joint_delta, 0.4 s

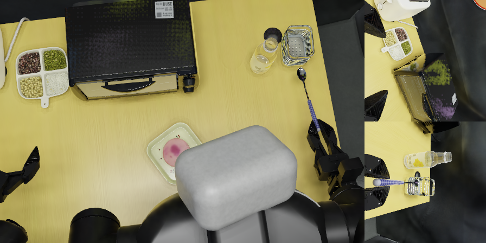R joints 57 -2 -17 -118 -11 -11 18, 248 -328 131, 92 4 -38, 5 -100 1, 13. L joints 32 8 61 -141 0 44 -78, 274 445 294, 76 -31 -57, -40 -92 -4, 92. Camera 82 71 1339, 18 -2 -98, -12 -99 0

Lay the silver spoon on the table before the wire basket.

R421481557737502308466487
